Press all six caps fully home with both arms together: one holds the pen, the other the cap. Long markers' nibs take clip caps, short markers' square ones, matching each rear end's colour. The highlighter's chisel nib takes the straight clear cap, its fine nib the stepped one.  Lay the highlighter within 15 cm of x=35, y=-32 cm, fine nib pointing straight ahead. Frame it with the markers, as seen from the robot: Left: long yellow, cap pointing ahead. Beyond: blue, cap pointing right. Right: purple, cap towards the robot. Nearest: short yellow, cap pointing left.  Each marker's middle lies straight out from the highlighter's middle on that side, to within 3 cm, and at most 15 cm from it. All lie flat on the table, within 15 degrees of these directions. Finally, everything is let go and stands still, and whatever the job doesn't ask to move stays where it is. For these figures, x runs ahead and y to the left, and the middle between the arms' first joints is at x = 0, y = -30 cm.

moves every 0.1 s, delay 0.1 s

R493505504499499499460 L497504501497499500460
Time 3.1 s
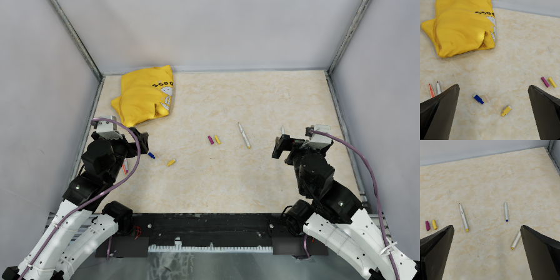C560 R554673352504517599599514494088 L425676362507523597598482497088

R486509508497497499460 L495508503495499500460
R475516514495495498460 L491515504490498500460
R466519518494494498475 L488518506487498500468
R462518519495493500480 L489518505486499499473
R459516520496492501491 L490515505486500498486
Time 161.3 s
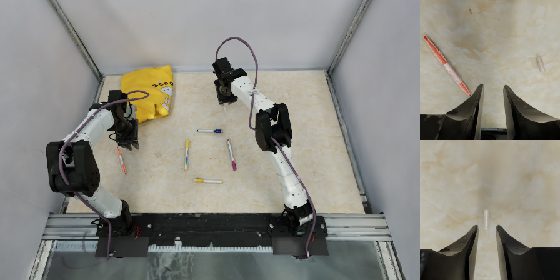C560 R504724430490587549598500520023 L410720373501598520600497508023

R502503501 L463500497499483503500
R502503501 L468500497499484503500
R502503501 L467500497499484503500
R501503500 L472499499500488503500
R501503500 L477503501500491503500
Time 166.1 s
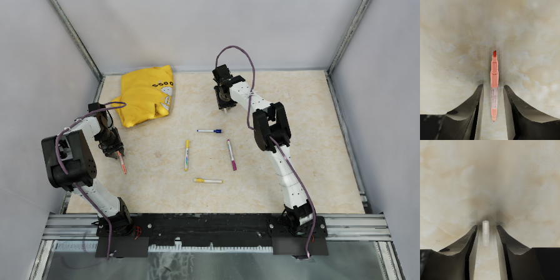C560 R503734430491587549598499520023 L391734371492598517591500541023

R499503500 L502505496
R499503500 L501503498
R500503499 L501503498
R500503499 L501503498
R500503499 L501503498
R500503499 L501503498
R500502499 L501503498
R500502499 L501503498
R500502499 L501503498
R500502499 L501503498
R500502499 L501503498
R500502499499500500476 L501503498500500500476
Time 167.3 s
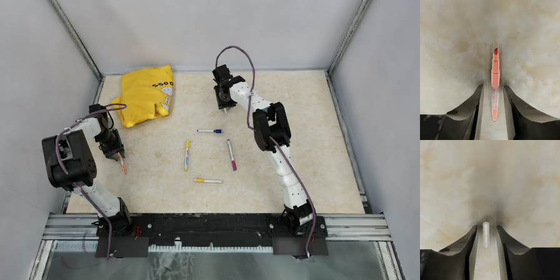C560 R503734431491587549598499519023 L391735371493598516591500541023

R500502499499500500476 L501503498500500500476
R499502498499499500486 L499503497499500501485
R499502498498499501493 L498503496498500501492
R499502498498499501493 L498503496498500501492
R499502498498499500493 L499503496498500501492
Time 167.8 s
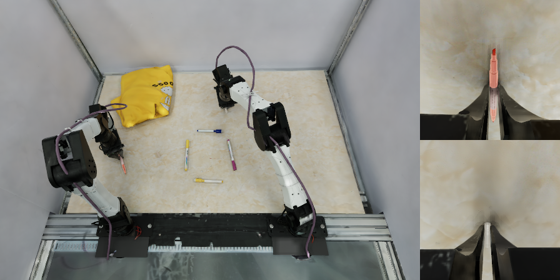C560 R503734431491586550598499519007 L392735371494598517591499541008

R499502498 L499503496
R500502497 L499503497
R501496497 L498497496
R501491496 L499491496
R501478496 L498478496
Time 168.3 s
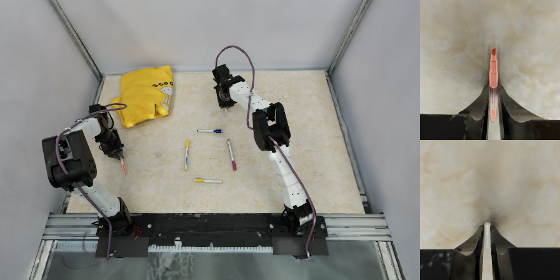C560 R503734432491586550598499519007 L392735371494598517591499541008

R501465496 L499465496
R499457495500499502493 L504456497500499500492
R497451496502498504493 L510450502504499499492
R493455491501497507493 L524455502507498497492
R490455488501495509493 L537464500507497494492
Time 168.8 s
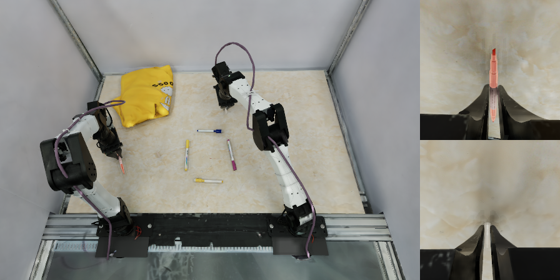C560 R503731429491590543598500520007 L392730369494599513591500540008

R488452489503494512493 L544472498507496492492
R485449486504493514493 L548479495507495490492
R484447484504493516493 L550483492506494489492
R482444489506493517493 L548484493506494489492
R480445491507492518493 L548483497507493488492
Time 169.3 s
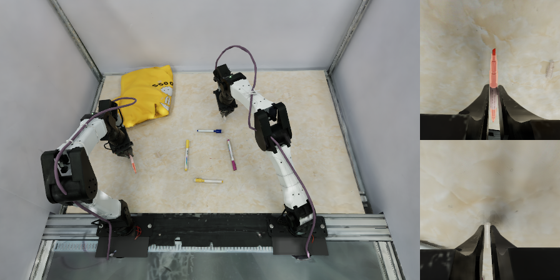C560 R501732418481593531596511525007 L409723366501598519591492540008

R480448491506492518493 L548483499508493488492
R481451490506492517493 L546483500508493488492
R481451490506492517493 L548483501509493488492
R481451489506492518493 L549482501509492487492
R481450489507491518493 L551482501509492487492
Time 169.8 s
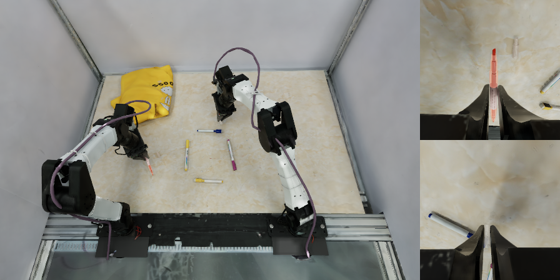C560 R496729410466591522592527530007 L425721363510597524589481542008

R484451496509493515493 L538483503508493489492
R484451495508493516493 L538482504508493489492
R482451493508492517493 L540483504508493488492
R483453488507491517493 L544482502508493488492
R482452487507491518493 L549481501509494487492
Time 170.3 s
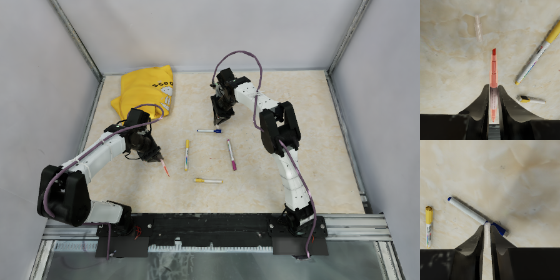C560 R492727404454587514586540532007 L440720361518594530585470544008

R481452487507490518493 L548480503509492487492
R480452487507490519493 L549480504509492487492
R483454493508491516493 L535481507508492489492
R483455491508491516493 L535481508508491489492
R482454489508491516493 L538481507509491489492
